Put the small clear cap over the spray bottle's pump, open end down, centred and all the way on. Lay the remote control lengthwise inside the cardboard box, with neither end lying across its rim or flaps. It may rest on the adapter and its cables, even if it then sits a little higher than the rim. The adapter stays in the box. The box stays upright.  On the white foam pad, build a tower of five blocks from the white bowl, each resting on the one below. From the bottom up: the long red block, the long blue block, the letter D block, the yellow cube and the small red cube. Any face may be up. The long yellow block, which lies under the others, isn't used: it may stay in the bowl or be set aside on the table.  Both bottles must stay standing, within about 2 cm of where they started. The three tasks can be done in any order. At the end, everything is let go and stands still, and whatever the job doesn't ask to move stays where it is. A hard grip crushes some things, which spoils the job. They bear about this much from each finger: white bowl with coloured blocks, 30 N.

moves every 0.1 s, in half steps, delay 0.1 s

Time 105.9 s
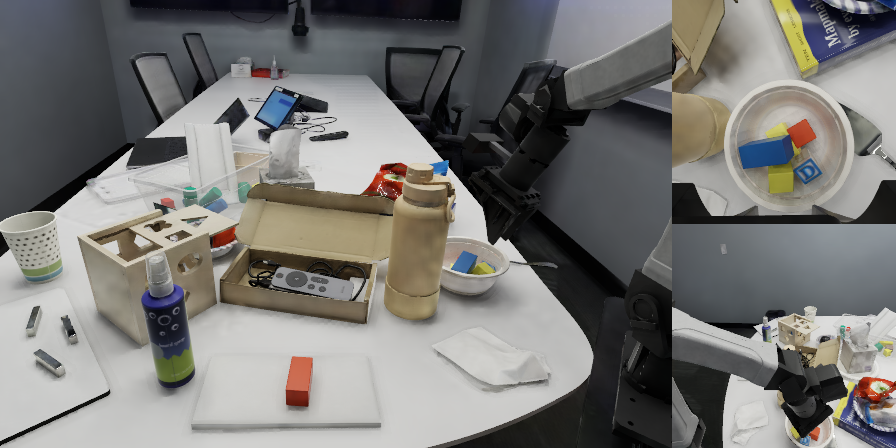C526 R576584419463591519573516567047

hold
hold
hold
R496522499500496498507
R490544500503494496507
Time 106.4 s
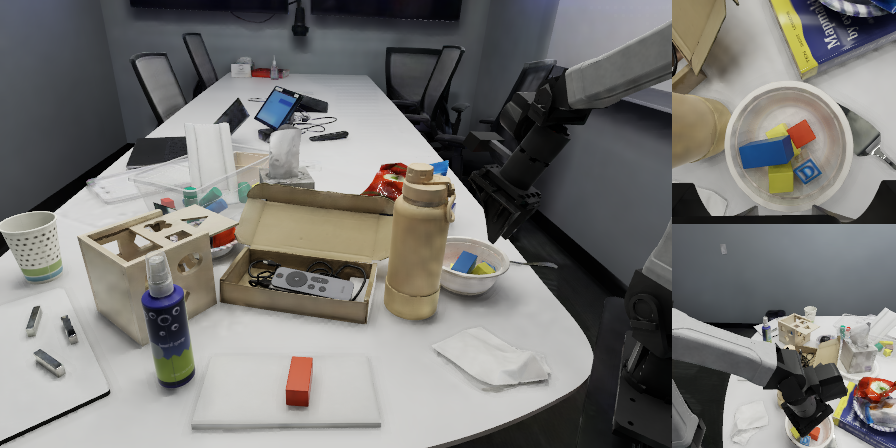C526 R576584419463591519573516567048

R490556496505492495500
R494566489503492494500
R498552489501494494500
R500534498501496494500
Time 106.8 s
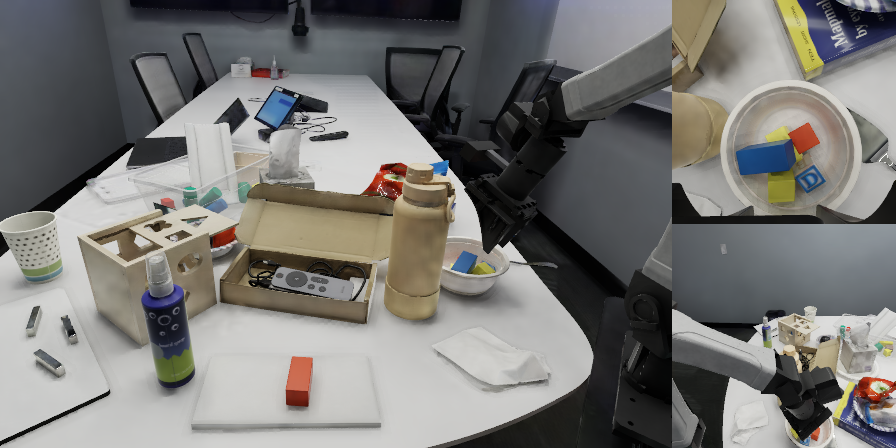C526 R575589419462590521571514569054

R500522502501496494500
R500522498499496494500
R501522494497498493500
R503522492497498493500
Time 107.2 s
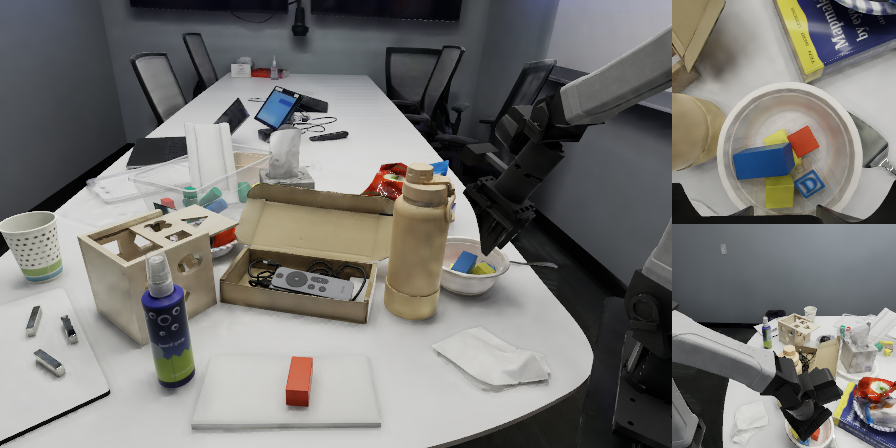C526 R574590420462590522571513569054

R503522492495498495500
R506518491494498497500
R503510494
R501502496
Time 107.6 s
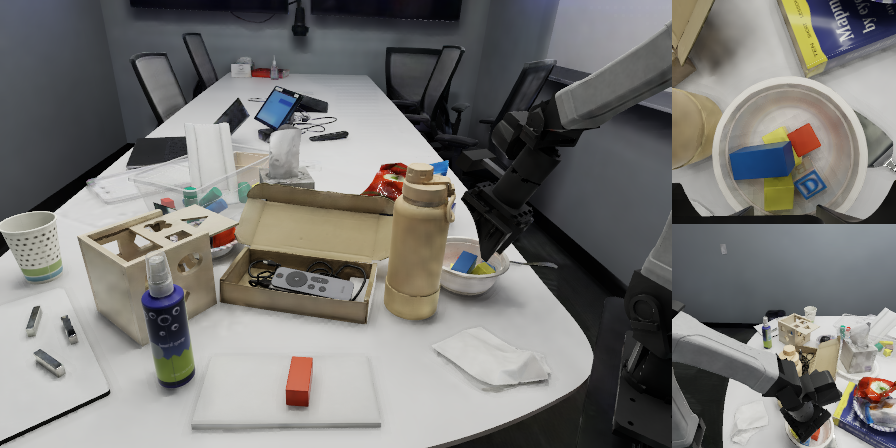C526 R575592419464591520570512570054

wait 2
R496500499
R494502499
R490512500
R489520502
R489528504
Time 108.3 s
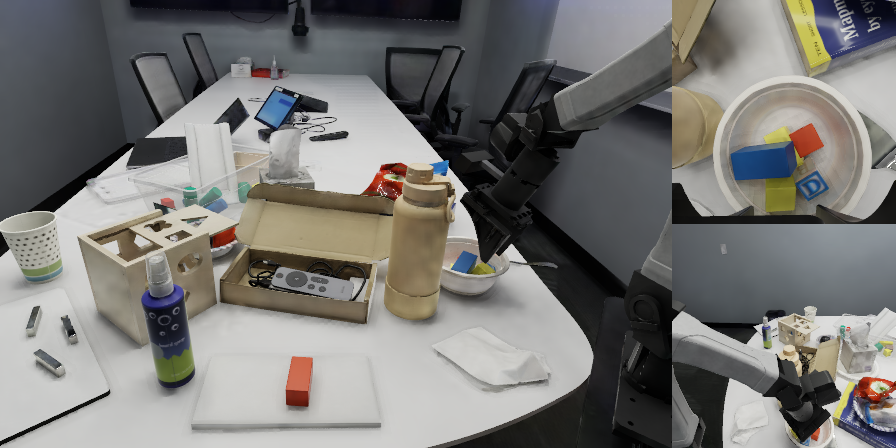C526 R574593419463591520569512571054

R489530506
R489526506
R489524506
R493514505
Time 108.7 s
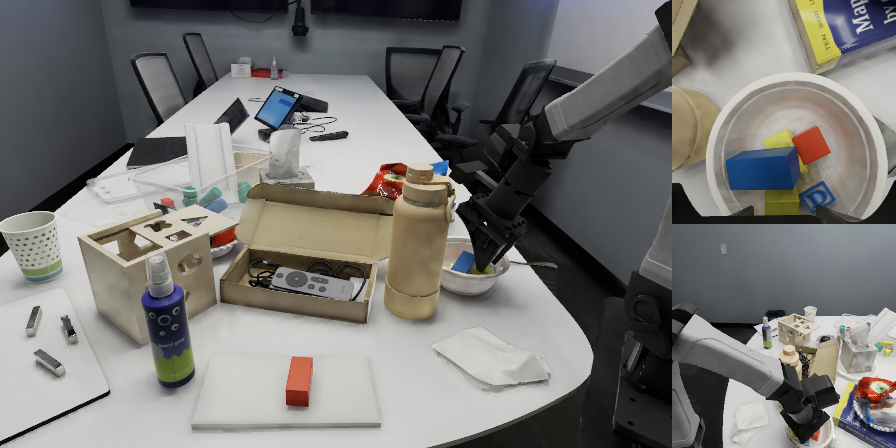C526 R573598418464591519569512572054

R495506505
R495500505
R495500503
R496500501
